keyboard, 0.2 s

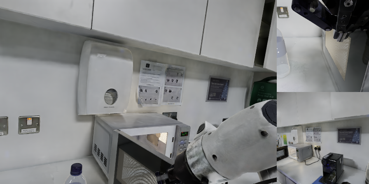R 94 274 432, -34 71 62, 88 0 47, 0. Camera 490, 1 9 100, 99 -11 0

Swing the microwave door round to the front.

> d20 f1 w20
